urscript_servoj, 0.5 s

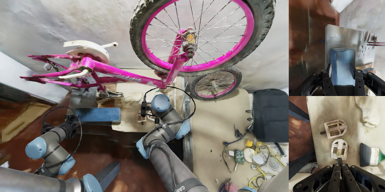R joints -50 -120 -120 -32 90 -47, 471 -85 92, -1 0 -100, 100 -6 -1, 0. L joints -44 -124 -154 26 70 -49, 412 416 89, 47 2 -88, 88 4 47, 56. Camera 348 -30 923, 28 3 -96, 4 -100 -2
servoj([-0.8709, -2.0888, -2.0909, -0.5658, 1.5635, -0.8189]) # right
rq_move(254) # right
servoj([-0.7630, -2.1564, -2.6830, 0.4616, 1.2294, -0.8574]) # left
rq_move(93) # left

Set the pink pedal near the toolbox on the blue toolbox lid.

servoj([-0.8617, -2.1267, -2.0776, -0.5414, 1.5656, -0.7273]) # right
rq_move(113) # right
servoj([-0.6746, -2.1071, -2.7034, 0.4024, 1.2021, -0.7677]) # left
rq_move(92) # left
